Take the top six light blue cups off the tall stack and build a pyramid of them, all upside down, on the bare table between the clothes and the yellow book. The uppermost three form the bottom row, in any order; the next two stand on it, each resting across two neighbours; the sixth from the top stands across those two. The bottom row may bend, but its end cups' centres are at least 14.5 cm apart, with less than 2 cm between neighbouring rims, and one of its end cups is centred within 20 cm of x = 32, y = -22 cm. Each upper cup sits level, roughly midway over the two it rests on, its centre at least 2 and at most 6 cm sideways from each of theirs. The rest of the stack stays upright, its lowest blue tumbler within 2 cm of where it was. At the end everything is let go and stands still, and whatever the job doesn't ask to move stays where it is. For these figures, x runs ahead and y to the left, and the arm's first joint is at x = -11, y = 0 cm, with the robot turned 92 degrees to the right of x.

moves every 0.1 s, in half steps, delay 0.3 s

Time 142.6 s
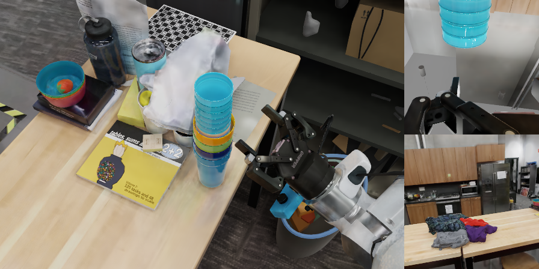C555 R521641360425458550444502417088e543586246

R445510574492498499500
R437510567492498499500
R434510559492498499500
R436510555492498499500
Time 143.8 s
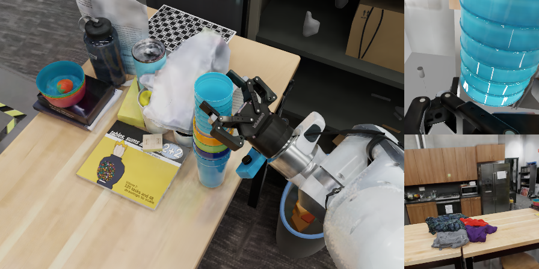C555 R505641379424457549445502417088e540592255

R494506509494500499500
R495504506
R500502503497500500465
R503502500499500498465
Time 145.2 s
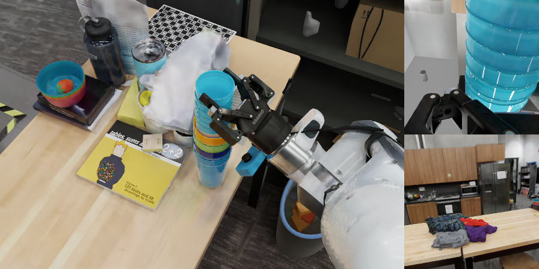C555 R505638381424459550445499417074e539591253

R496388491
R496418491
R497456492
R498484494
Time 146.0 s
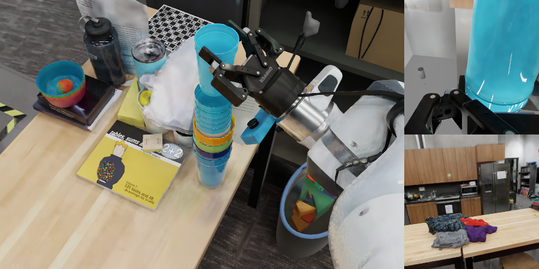C555 R505613381424459550445500417074e536583243

R499500496
R498500494
R498498494
R499498496
R499496496
R500496497
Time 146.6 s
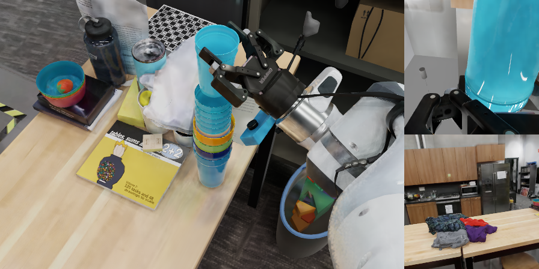C555 R505614380424459551445499417074e536583243

hold
hold
hold
hold
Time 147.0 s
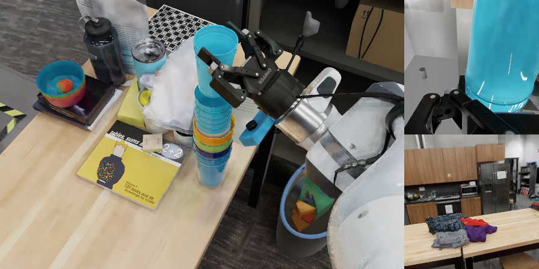C555 R504613380424460551445499417074e535583243

hold
hold
R484500494489500505490
R468498486477500512490
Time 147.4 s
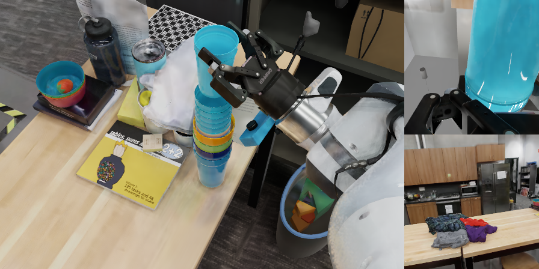C555 R505613380424459551444499417074e535583242

R445500475466500517490
R427500464460498519490
R420504457455498520490
R419508452455498520490
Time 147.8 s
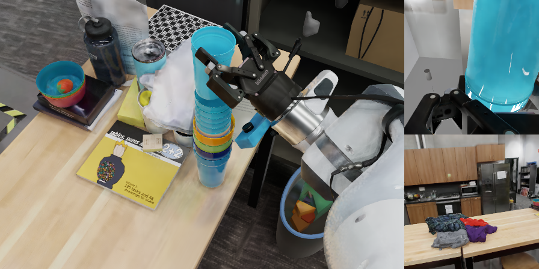C555 R500614379427461555444488418074e533581239

R423516452456500521490
R426520452456500521490
R430528454455500523490
R431530456455500523490
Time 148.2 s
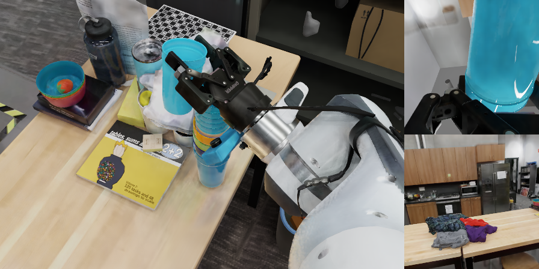C555 R489615375430466562447468422074e528577231

R432532457458500523490
R434532459458500523490
R434536463458498523490
R436538465458498523490
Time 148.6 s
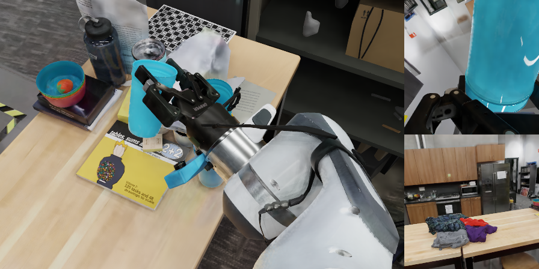C555 R477621369433473570450446432074e524575224

R437540467458500523490
R438540468458500523490
R439542470459500525490
R439542470459500525490
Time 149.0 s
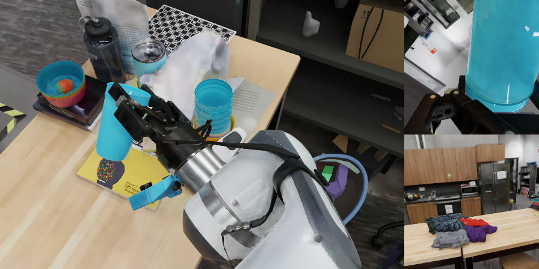C555 R467629363435483574457428446074e521573219

R441546473459500525490
R441548473459500525490
R441548476459500525490
R440550479459500525490
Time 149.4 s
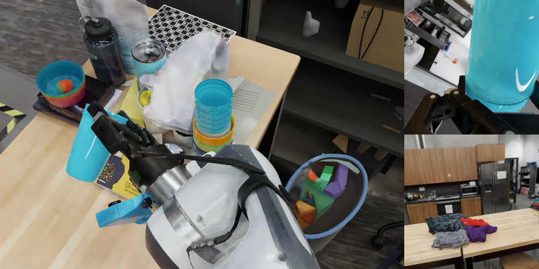C555 R457637358437492577465414463074e519573217

R440554482457500526490
R441558486457500526490
R440562489457502526490
R439562494456502524490
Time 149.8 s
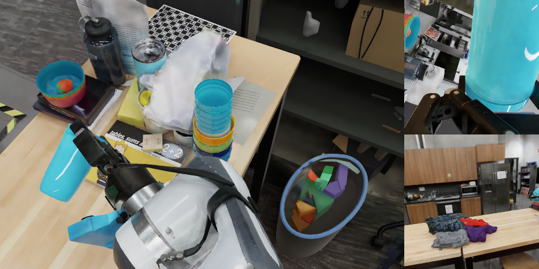C555 R448647352437504578476404485074e517573217

R439564497456502524490
R436562499456502524490
R435564502457502526490
R435568502457502526490
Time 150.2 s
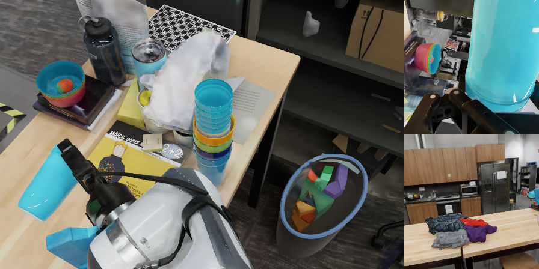C555 R441655347437513577485401504074e516574219

R436570504457502526490
R437572506456502524490
R437572506454502525490
R437574506454502525490
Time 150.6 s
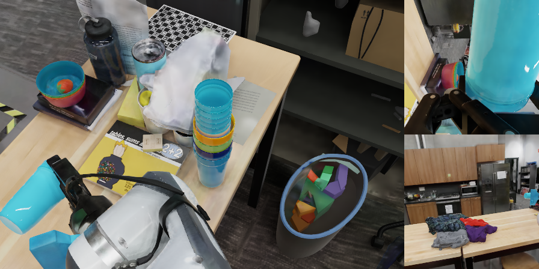C555 R432667343435523573496404527074e514576225

R437576506454502525490
R437578506456500524490
R436580507455500523490
R436580507455498523490
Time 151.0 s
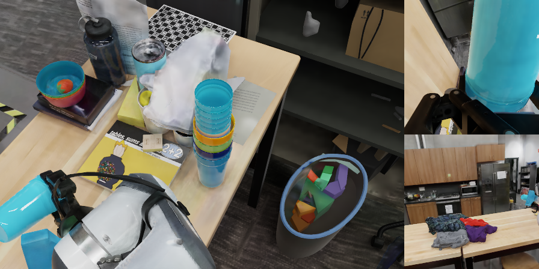C555 R425677340433531568508412547074e513579233

R436582507455498523490
R439584507455500523490e478554582
R441586510455500523490e478558582
R443588509455500523490
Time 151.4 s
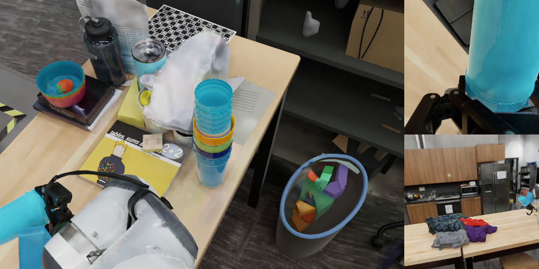C555 R418688337429537560516426565074e511583241

R444590511456500521490
R445592512456500521490
R445592512455500523490
R449590515455500523490
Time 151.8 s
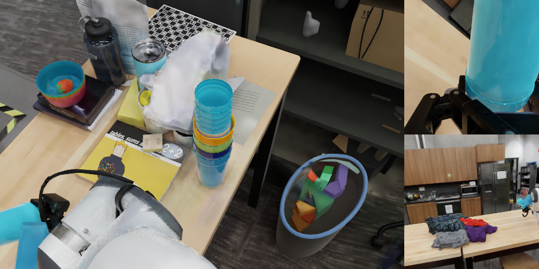C555 R411700335425541552524443579074e510590251

R457582519455500523490
R462576522455502523490
R468568523455502523490
R470562524455502523490
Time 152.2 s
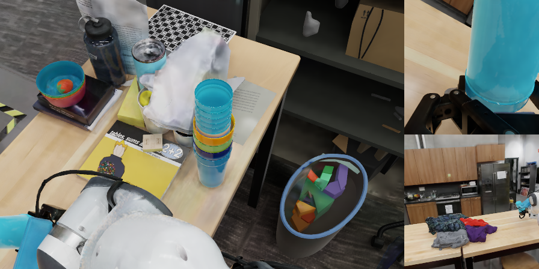C555 R406710334421544543527462588074e510597259

R474554521455502523490
R476550522455502523490
R478546521468502518490
R481542521479502512490
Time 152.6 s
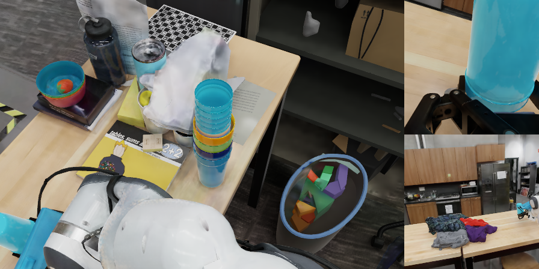C555 R402718334416544533530487594074e513607268

R483540517487502507490
R482536513492502503490
R484530512
R487530512
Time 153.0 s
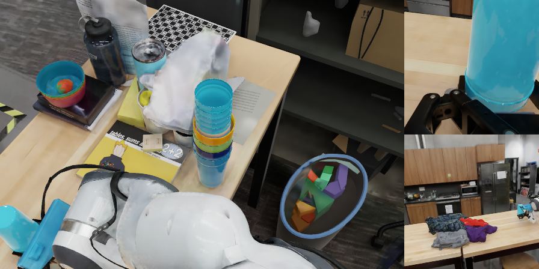C555 R401721335414542529531498595074e516613272

R488532511
R490532510
R489532508
R490534510
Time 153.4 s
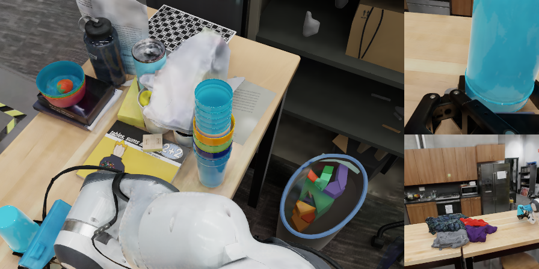C555 R401723336414542529532500595074e516615273

R490530510
R490528510
R491526511
R491524511
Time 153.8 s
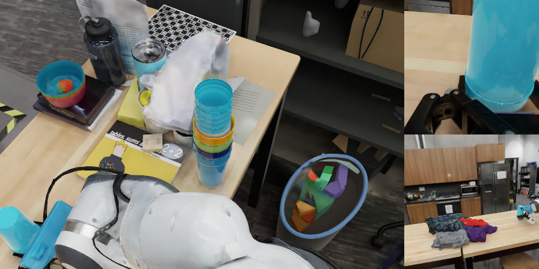C555 R400724335414542529532501595074e516616274

R493524510
R493524510
R493524507
R494518505
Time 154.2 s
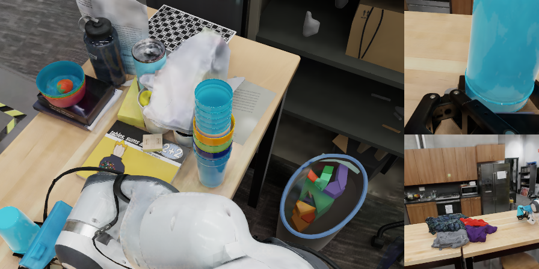C555 R400725336414541529533501595074e515617274

R495510503
R500504503
R502504499
R503504498
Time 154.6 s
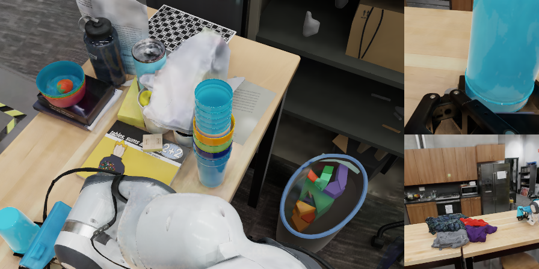C555 R399727337414542529532500595074e514618275

R505504497
R505504497
R505504497
R505504497
R505504497
R505504497
R505504497
R505504497498500501514
R505504497498500501514
R505504497498500501514
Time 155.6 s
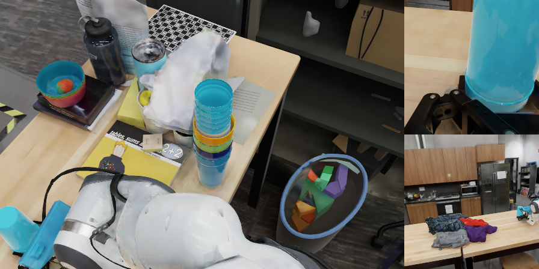C555 R399727337414542529532500595074e514619275

R503502498498500501507
hold
hold
hold
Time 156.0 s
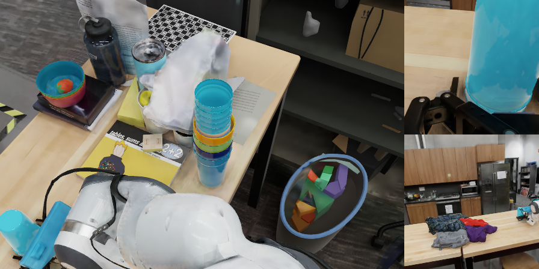C555 R399728337414542529532500595088e514619275

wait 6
R508490497
R514480495
R533468488
R555454480
R573444472
R582434466
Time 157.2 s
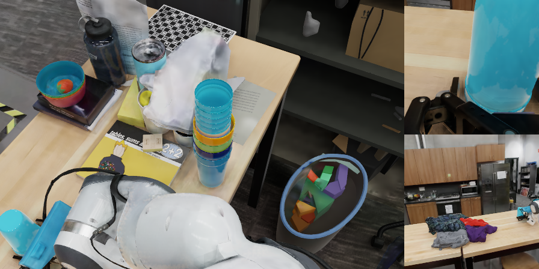C555 R399728337414542529532500595088e515618275

R583424468516498496500
R581420469530496491500
R579416473541496485500
R578414478547498483500
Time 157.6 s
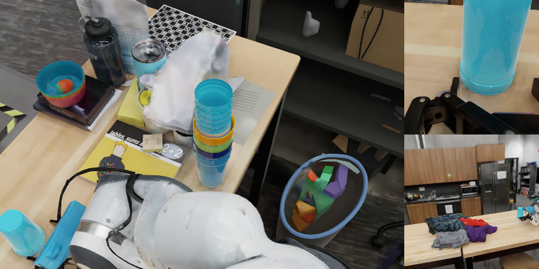C555 R411725335415544530533501594088e521612272

R581416486550498481500
R584418494552498480500
R585418498552500480500
R586418500552500480500
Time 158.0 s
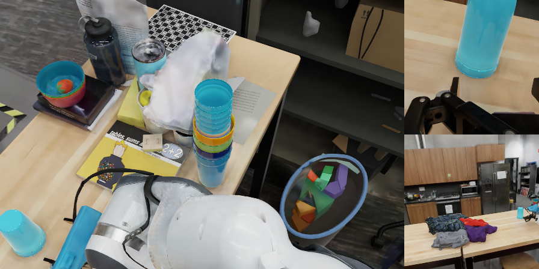C555 R422718334418545536530481593088e524601265

R586418503552500480500
R584420504552500480500
R584420504554502479500
R582420505554502479500
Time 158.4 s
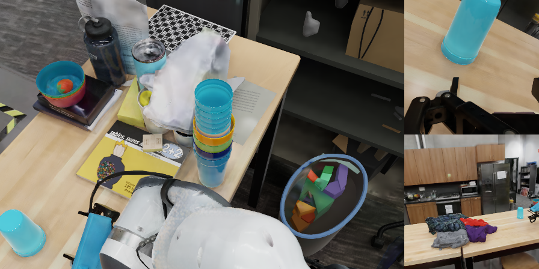C555 R433710335422545544526458587088e524591255

R582422505554502479500
R582422508554502479500
R583422509554502479500
R581422510554502479500
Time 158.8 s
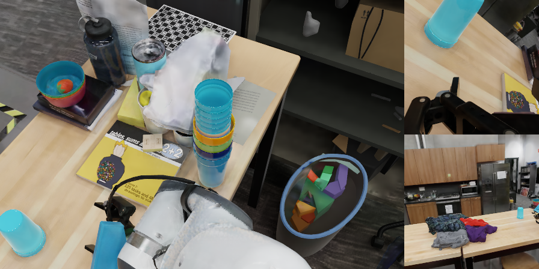C555 R445702337427542554520437576088e523584245

R581422510554502479500
R580424512554502479500
R580424512555502478500
R581426513555502478500
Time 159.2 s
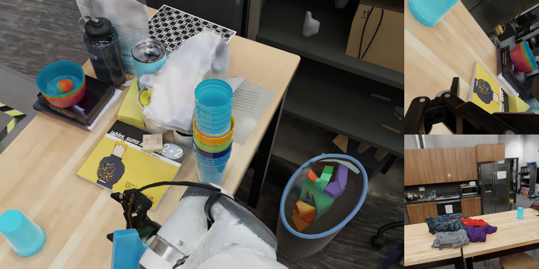C555 R457694340431535563511419557088e523579236

R579426514555502478500
R579426514555502478500
R578426516554502476500
R578428516554502476500
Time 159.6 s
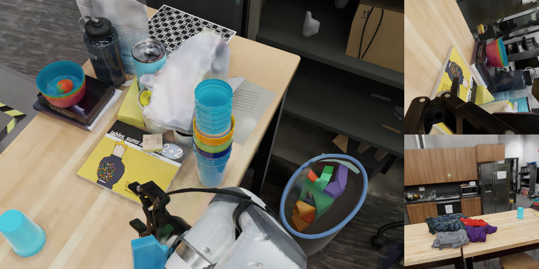C555 R467687343433528569503408540088e523577230

R575428515554500476500
R574430514553500474500
R572430515553498474500
R570430516553498474500
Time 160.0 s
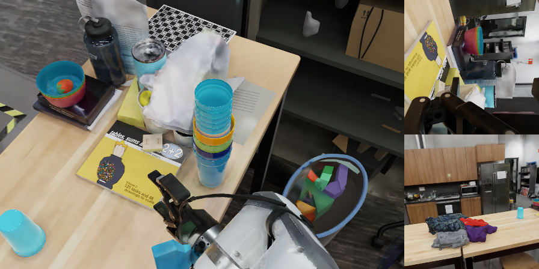C555 R479679347436518575493402518088e524575227

R570430519553498474500
R570432519553500474500
R568432523553500474500
R566430527553500474500
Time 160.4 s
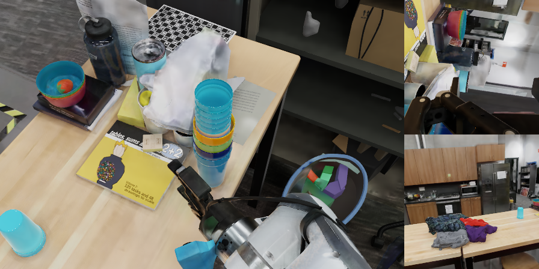C555 R491670352438507578481402493088e526575225

R565432532553498474500
R565434539553498474500
R563438543553498474500
R560442546554500476500
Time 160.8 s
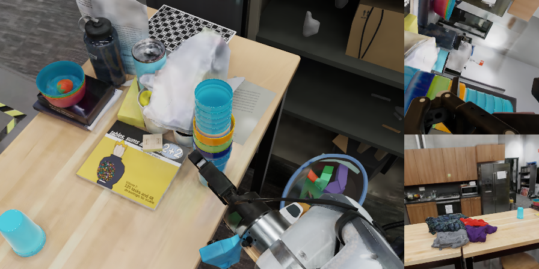C555 R500663354438498578472408475088e529575226

R550448545554500476500
R543454543556500475500
R534458540556498475500
R530462538556498475500
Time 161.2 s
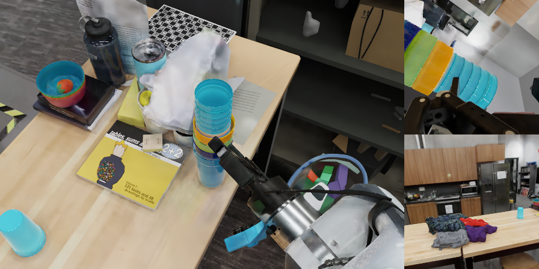C555 R510655360437487576461421453088e534577230

R526464536557498476500
R522466534557500476500
R518468532557500476500
R513470528557500476500
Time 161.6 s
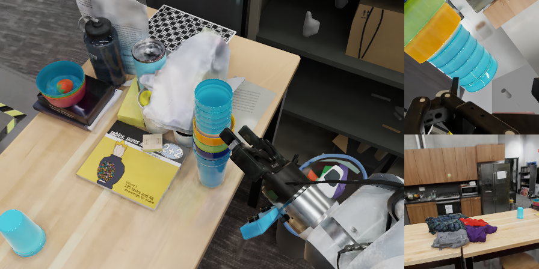C555 R515652365434478571453438437088e539580236

R510472525555500478500
R509472523555500478500
R507474520546500485500
R504474519546500485500
